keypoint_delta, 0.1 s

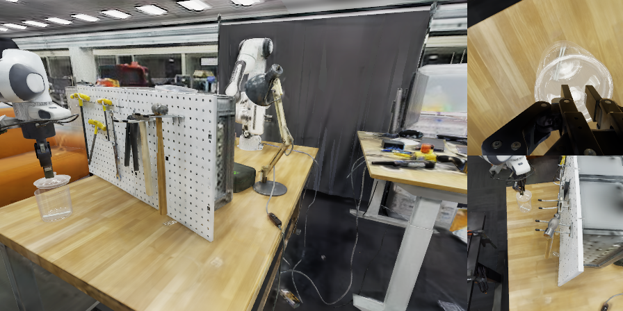R -566 280 669, 1 100 -1, -63 1 77, 20. Camera 433, 1 29 96, 100 -3 0

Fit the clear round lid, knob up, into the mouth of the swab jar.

R500499498486501515511500484
